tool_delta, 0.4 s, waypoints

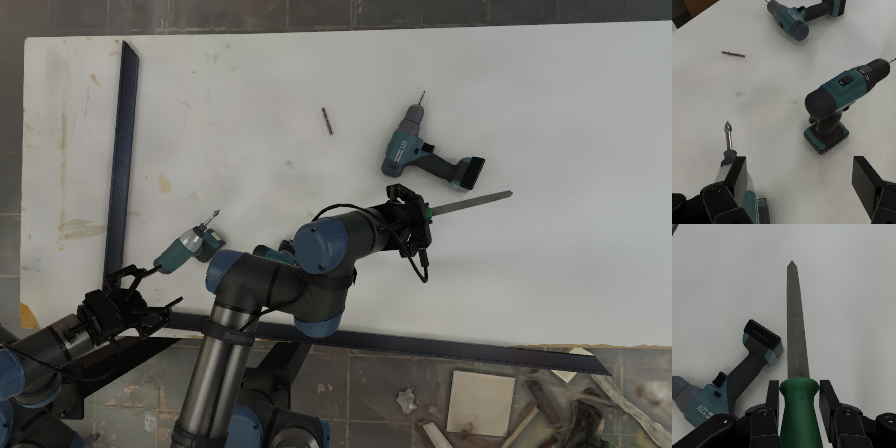R 103 858 22, 59 79 17, 21 6 -98, 29. L -413 869 -120, 60 69 41, 56 1 -83, 73. Camera 1199, -8 100 0, 100 8 0

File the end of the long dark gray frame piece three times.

R560570545486501524471 L522617560485498514501
